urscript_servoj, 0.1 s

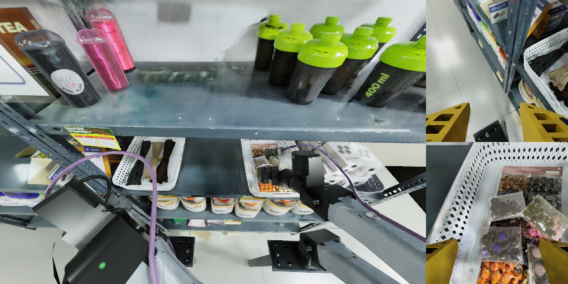R joints 11 53 19 -8 -5 4, 268 -162 92, 72 23 -66, 21 -97 -11, 84. L joints 58 17 45 -69 -5 0, 57 351 217, 32 70 -64, 88 -47 -6, 48. Camera -40 55 603, 66 3 -75, 3 -100 -1
servoj([0.1909, 0.9179, 0.3403, -0.1451, -0.0862, 0.0747]) # right
rq_move(25) # right
servoj([1.0141, 0.2906, 0.7938, -1.2072, -0.0907, 0.0062]) # left
rq_move(123) # left

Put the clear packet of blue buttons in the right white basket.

servoj([0.1853, 0.7360, 0.4300, -0.3802, -0.0856, 0.0783]) # right
rq_move(22) # right
